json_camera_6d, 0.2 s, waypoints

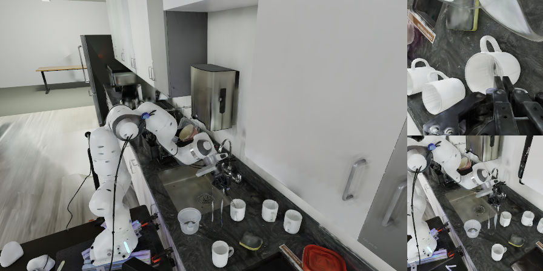R 126 303 1192, 44 89 -8, -69 40 61, 2. Camera 1054, 0 -91 -42
{"arm": {"position": [0.126, 0.303, 1.192], "rotation": [-0.576, 0.211, -0.790, -0.689, 0.395, 0.607], "gripper": 0.002}}

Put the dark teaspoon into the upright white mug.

{"arm": {"position": [0.117, 0.261, 1.177], "rotation": [-0.576, 0.209, -0.791, -0.690, 0.394, 0.607], "gripper": 0.000}}
